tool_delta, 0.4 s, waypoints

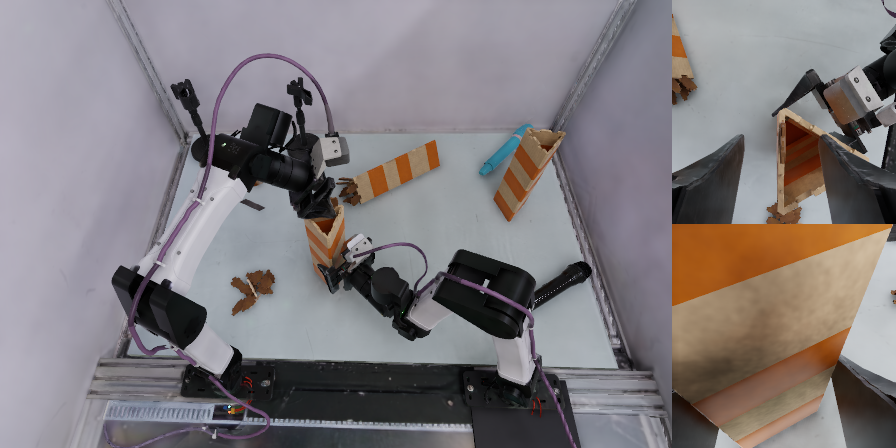R -42 869 458, -66 4 75, 75 -1 66, 73. L -42 668 477, 77 62 12, 18 -3 -98, 53. Camera 963, -4 85 53, 100 4 0

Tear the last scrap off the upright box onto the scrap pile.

R487504497500494498494 L502497505502499500501
